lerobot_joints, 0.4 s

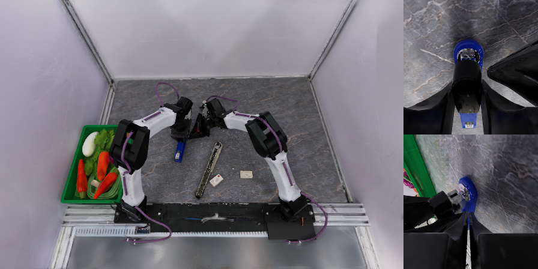R joints 34 136 92 -7 -40 52, 360 103 26, 3 81 -58, -4 -58 -81, 0. L joints -25 112 78 -43 -4 -16, 342 141 32, 24 -3 -97, -17 -99 -1, 27. Camera -162 16 963, 49 3 -87, 0 -100 -3
{"right_j1.pos": 34.0, "right_j2.pos": 135.6, "right_j3.pos": 91.7, "right_j4.pos": -7.4, "right_j5.pos": -39.8, "right_j6.pos": 51.7, "right_grip.pos": 0, "left_j1.pos": -25.4, "left_j2.pos": 112.4, "left_j3.pos": 78.0, "left_j4.pos": -43.2, "left_j5.pos": -4.2, "left_j6.pos": -15.7, "left_grip.pos": 34}

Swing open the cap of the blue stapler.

{"right_j1.pos": 35.5, "right_j2.pos": 137.5, "right_j3.pos": 95.2, "right_j4.pos": -7.9, "right_j5.pos": -38.6, "right_j6.pos": 52.8, "right_grip.pos": 0, "left_j1.pos": -25.4, "left_j2.pos": 112.4, "left_j3.pos": 78.0, "left_j4.pos": -43.2, "left_j5.pos": -4.2, "left_j6.pos": -15.7, "left_grip.pos": 0}
